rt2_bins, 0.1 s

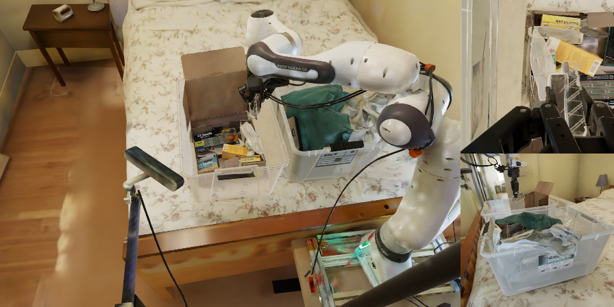R 491 411 269, -11 -1 -99, -12 99 1, 26. Camera -293 587 1103, 57 -6 -82, -10 -99 0

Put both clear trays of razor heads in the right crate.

0 128 120 129 128 126 126 255
